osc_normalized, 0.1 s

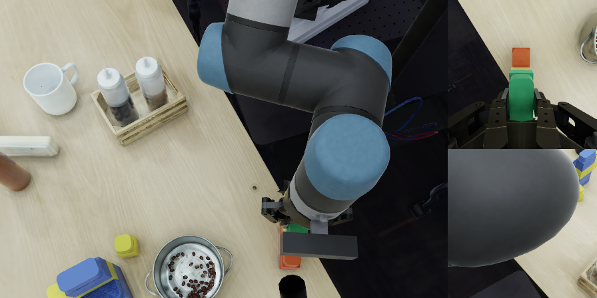R 528 98 108, 0 0 -100, 17 -99 0, 29. Camera 700 15 754, -38 -9 -92, -23 97 0

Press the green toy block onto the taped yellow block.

[0.000, 0.000, 0.000, 0.000, 0.000, 0.000, 1.00]
